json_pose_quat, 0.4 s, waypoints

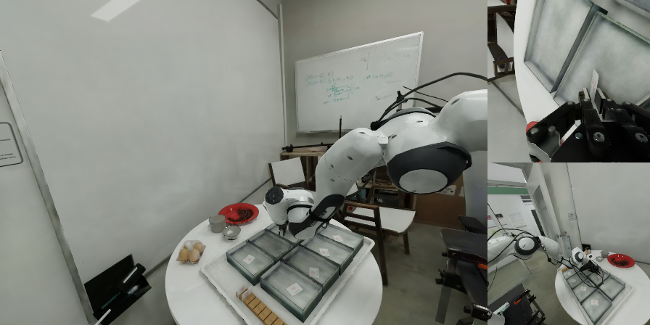R 740 -226 66, 15 -60 -78, -20 76 -62, 14. Camera 400 572 628, 55 -80 -24, -83 -55 -9
{"arm": {"position": [0.740, -0.226, 0.066], "rotation": [0.040, -0.121, 0.937, -0.326], "gripper": 0.014}}

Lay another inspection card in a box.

{"arm": {"position": [0.730, -0.068, 0.105], "rotation": [0.033, -0.329, 0.922, -0.203], "gripper": 0.021}}
